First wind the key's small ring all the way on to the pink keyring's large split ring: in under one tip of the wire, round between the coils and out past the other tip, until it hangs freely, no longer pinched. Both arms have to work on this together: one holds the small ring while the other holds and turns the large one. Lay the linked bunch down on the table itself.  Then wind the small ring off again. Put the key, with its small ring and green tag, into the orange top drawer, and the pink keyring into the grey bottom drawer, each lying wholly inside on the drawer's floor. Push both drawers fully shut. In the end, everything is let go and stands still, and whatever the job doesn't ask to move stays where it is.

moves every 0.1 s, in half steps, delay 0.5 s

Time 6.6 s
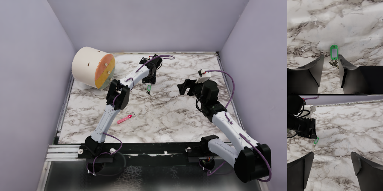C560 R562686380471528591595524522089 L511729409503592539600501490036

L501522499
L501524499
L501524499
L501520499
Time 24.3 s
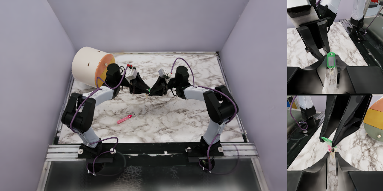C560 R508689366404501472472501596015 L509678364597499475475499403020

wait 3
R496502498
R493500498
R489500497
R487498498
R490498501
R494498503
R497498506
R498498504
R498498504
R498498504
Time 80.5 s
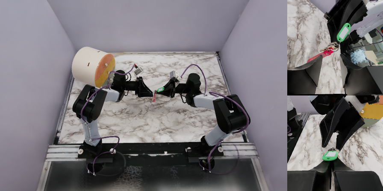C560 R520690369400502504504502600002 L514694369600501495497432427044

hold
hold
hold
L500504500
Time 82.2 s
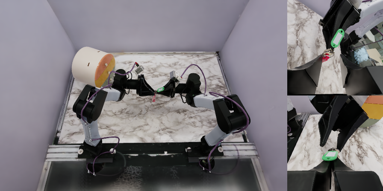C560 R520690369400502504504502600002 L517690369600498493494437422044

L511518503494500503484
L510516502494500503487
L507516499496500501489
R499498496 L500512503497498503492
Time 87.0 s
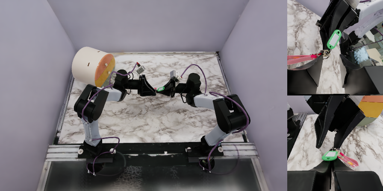C560 R521691371400502507508503600002 L518691369600498493493436423041

R504540524480514494499 L495466489514510495500
R504538524482514495499 L496466490516510493500
R502530520485512495499 L496466490514508495500
R501520513490508495499 L496468493513506493500
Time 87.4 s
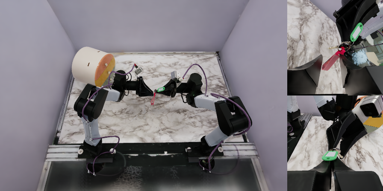C560 R520685366400499499499494600002 L515697372600502499501430429043

R503508506494506497499 L497470494511504495500
L500478497510504496500
L500490500
R501494499
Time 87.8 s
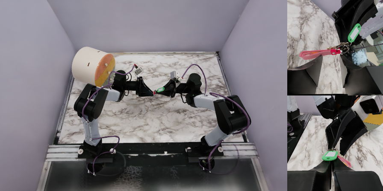C560 R520689368400500502502500600002 L515697371600502497499431428043

R500492497507498502499 L501500504
R500492497507498502499 L503500506
R500492497506498503499 L503500506
R500492497506498503499 L503500506
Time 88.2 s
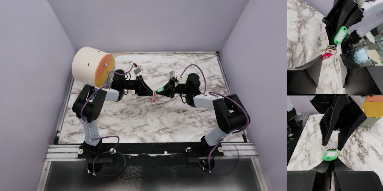C560 R520691369400502505505505600002 L514693370600500495496435424043

R500492497 L501502504
R500496497 L500504503
L501506501
R502502496 L501506501
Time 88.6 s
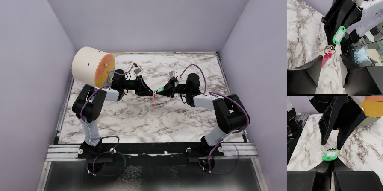C560 R520691369400502505505504600002 L514692370600499494495435424043

R502504496 L501506501
R502506496 L500506500
R502506496 L500504500
R502506496 L500504500
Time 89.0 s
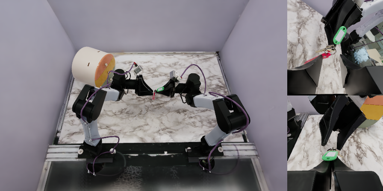C560 R520689370400501505505501600002 L514692370600499494495436423043

R500506497
R501504499
hold
hold
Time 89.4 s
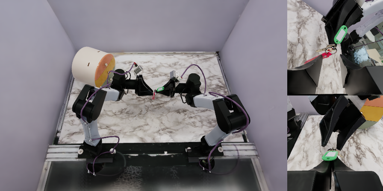C560 R520689369400501505505500600002 L514692370600499494495435424043

hold
hold
hold
hold
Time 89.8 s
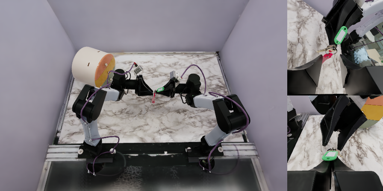C560 R520690369400501505505502600002 L514692370600500494495435424043

hold
hold
hold
hold
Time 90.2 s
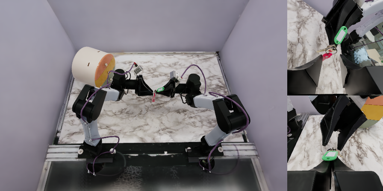C560 R520690369400501505505502600002 L514692370600500494495435424043

hold
hold
hold
hold
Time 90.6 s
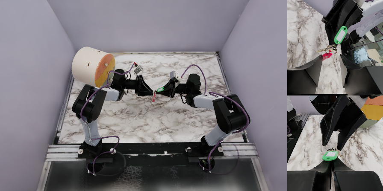C560 R520690369400501505505502600002 L514692370600500494495435424043

L506500500
L513498499
L516498499
L521496499
L524494499
L527496499
L521496499
L514498500
L508498500
L507498499
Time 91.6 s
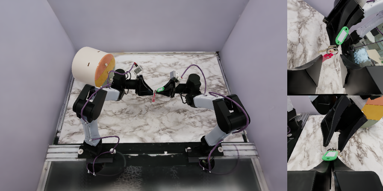C560 R520690369400501505505502600002 L515693371600500495496435424043

L507498499
L507496499
L507498499
L506498497
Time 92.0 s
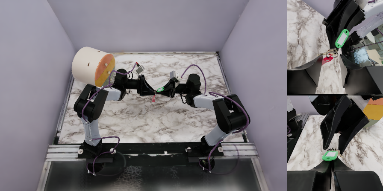C560 R520690369400501505505502600002 L517693371600500495496435424043

L504498499
hold
hold
hold
hold
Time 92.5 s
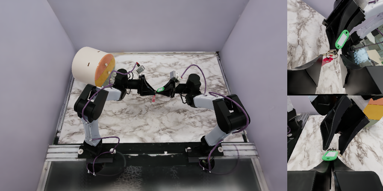C560 R520690369400501505505502600002 L518692371600500495496435424043

L501498499
L501498499500500500492
L501498499500500500492
L500498497500500500484
L499498499500500500484
L499498499500500500484
L499498499500500500484
L499498499500500500492
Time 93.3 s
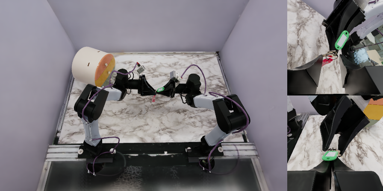C560 R520690369400501505505502600002 L518692370600500495496435424036

L499498499500500500492
L500498500500500500492
hold
hold
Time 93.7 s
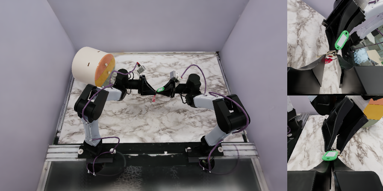C560 R520690369400501505505502600002 L518692370600500495496435424030

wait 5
L500496497516500499490
L499496496531500498490
L499496496544500497490
L499496493552500497490
L497498489557500496490
L498502486557500496490
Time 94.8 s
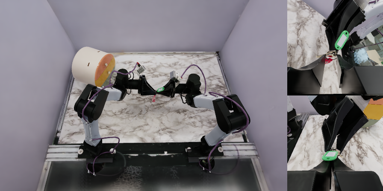C560 R520690369400501505505502600002 L518693370600500495496435424030

L498504486558500497490
L497506489558500497490
L497506489558500497490
L496506487558500497490
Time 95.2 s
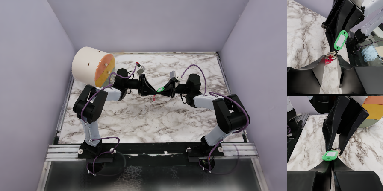C560 R520690369400501505505502600002 L518691371600500495495453412029

L496510487557500499490
L496510487557500499490
L497510489557498496490
L497510489555498497490
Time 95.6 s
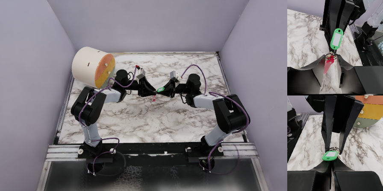C560 R520690369400501505505502600002 L518691370600500494495478403029

L496510490557500496490
L497504491560500496490
L496504490560500496490
L496506490560500496490
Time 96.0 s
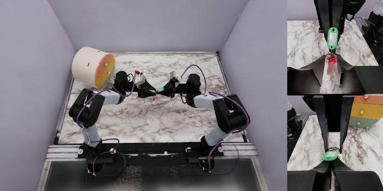C560 R520690369400501505505502600002 L518691369600500494494504400029

L497506489560500496490
L496506490560500496490
L496508490560500496490
L496508490560500496490
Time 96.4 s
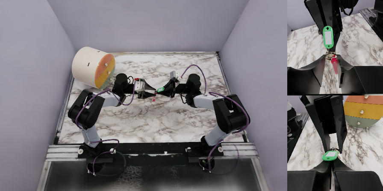C560 R520690369400501505505502600002 L518692369600501494494529405029

L496510490560500496490
L496510490558500497490
L496510490542500498490
L497508491527500499490
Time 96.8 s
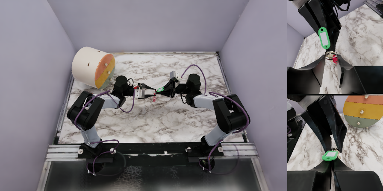C560 R520690369400501505505502600002 L518692368600501494495554416029

L497508491513500499490
L497508491507500499490
L496508490
L496510490
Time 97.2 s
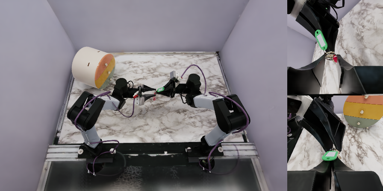C560 R520690369400501505505502600002 L518693368600501494495574433029

L497508491
L496508496
L497506497
L497506500
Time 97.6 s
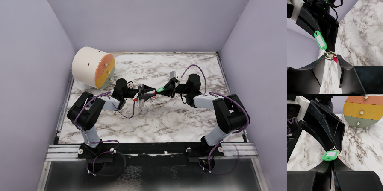C560 R520690369400501505505502600002 L518693368600501495495578438029

L499506501
L499506501
L500506500
L500506500
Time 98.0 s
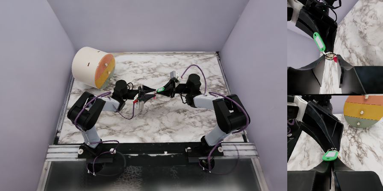C560 R520690369400501505505502600002 L518693367600501494496580439029

L500506500
L500506500
L500506500
L500506500
L500506500496500501515
L500506500496500501515
L501508499496500501513
L500504500
L499502501484500501500
L497498503470500501500
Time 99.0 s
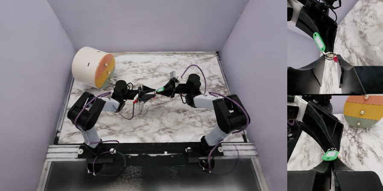C560 R520690369400501505505502600002 L518693367600501494496579439030

L497494503458500502500
L497490506452500502500
L497486508449500501500
L498484510446500501500
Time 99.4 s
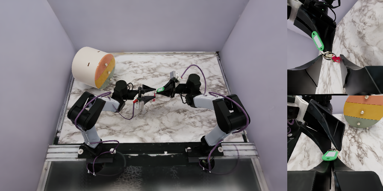C560 R520690369400501505505502600002 L518694366600501494495577437043

R500496503 L500482508446500501500
L501480510446502501500
L501478510446502501500
L501478510448502500500
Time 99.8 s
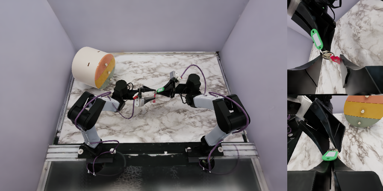C560 R520690369400501505505503600002 L518695366600502495495562422043

L501478510448502500500
L501480510448502500500
L501478510449502499500
L500476511449502499500
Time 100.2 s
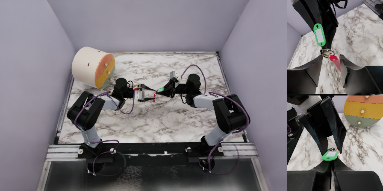C560 R520690369400501505505503600002 L518695367600502496495538408043

L501476510451504497500
L501476513451504497500
L501476513451504497500
L501474513453502497500
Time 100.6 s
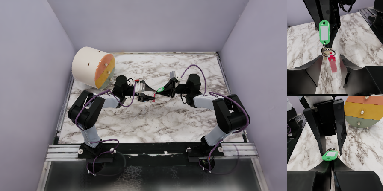C560 R520690369400501505505502600002 L518695367600502496496511401043

L500472511453502497500
L501470510453502497500
L501472513453504497500
L501474513453504497500
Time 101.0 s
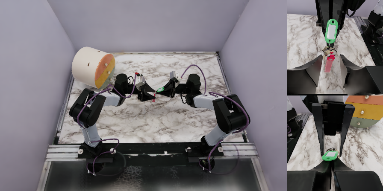C560 R520690369400501505505502600002 L518696368600502496497483402043

L504476513453504497500
L505476511455502499500
L505474511472502496500
L504470510487502495500
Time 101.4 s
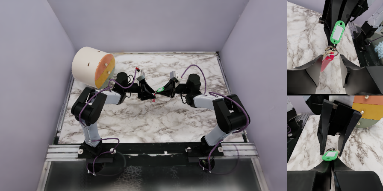C560 R520690369400501505505502600002 L518695368600502497498457410043

L501472510500504494500
L501472510507504493500
L501474513511504495500
L501472513514502495500
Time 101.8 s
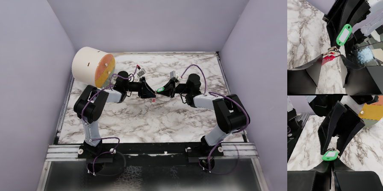C560 R520690369400501505505502600002 L519696369600502497499435424043

L501474510514502495500
L500482506511502495500
L499490501509502497500
L500492500506500497500
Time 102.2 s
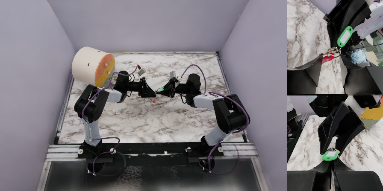C560 R520690369400501505505502600002 L519696369600502496499430429043

hold
hold
hold
hold
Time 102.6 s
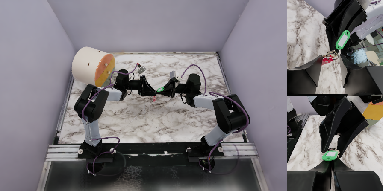C560 R520690369400501505505502600002 L519693370600500495496433426043

hold
L500502500500500500492
L500502500500500500492
L500502500500500500484
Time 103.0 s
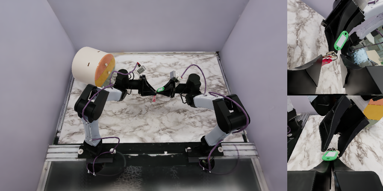C560 R520690369400501505505502600002 L519692370600499495496434425043

L500502500500500500484
L500502500500500500484
L500502500499500501484
L500502500500500500492
L500502500499500501492
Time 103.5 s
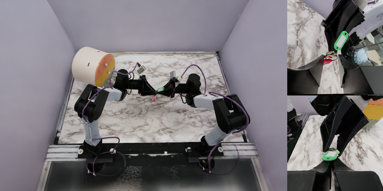C560 R520690369400501505505502600002 L519692370600499495496435424034

L500502500500500500492
hold
hold
hold
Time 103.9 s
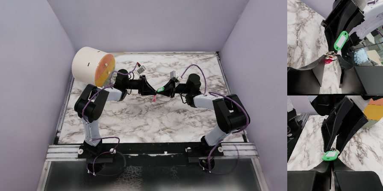C560 R520690369400501505505502600002 L519692370600499495496435424030

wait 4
L499502499514500500490
L499500496530500499490
L499500496544500500490
L497498491551500499490
L498498486554500499490
R500496497 L498498486554500499490
R500496497 L498500486554498499490
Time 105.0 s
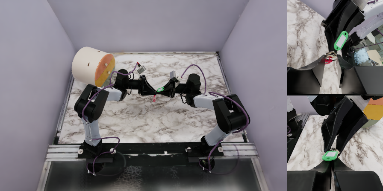C560 R520690369400501505505502600002 L519692370600499495495438422030

L498500486554498499490
L498500486554498499490
L497502489554498499490
L497502489554498499490
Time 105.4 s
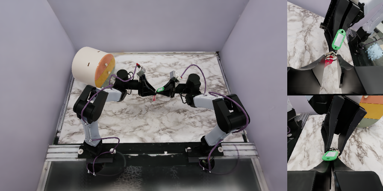C560 R520690369400501505505503600002 L519692370600499494494460409030

L497502489554498499490
L497504489555498500490
L497504489555498500490
L496504490555498500490
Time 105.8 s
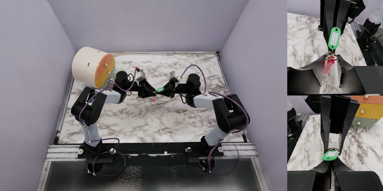C560 R520690369400501505505503600002 L519692369600499494494485401030

L496506490554498499490
L496506490554498499490
L497506489554498499490
L496508490554498499490
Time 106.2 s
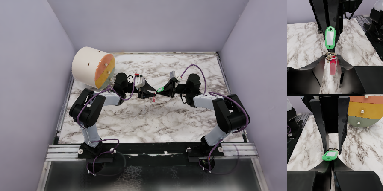C560 R520690369400501505505503600002 L519692368600500494494512401030

L496508490552498500490
L497510491552498500490
L497510491552498500490
L496512490551498499490
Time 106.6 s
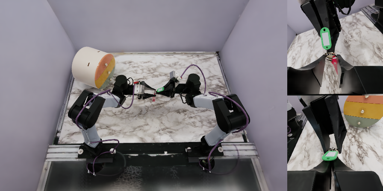C560 R520690369400501505505503600002 L519692368600500494494539408030

L496512490550496500490
L496512493534496501490
L497512494518496502490
L496512496506498503490
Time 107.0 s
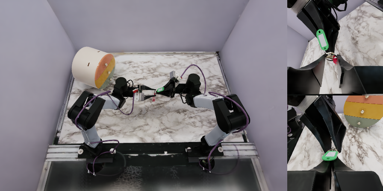C560 R520690369400501505505502600002 L519692367600500493495563422030

L497512494
L497512494
L499512493494498503490
L497512494494498503490
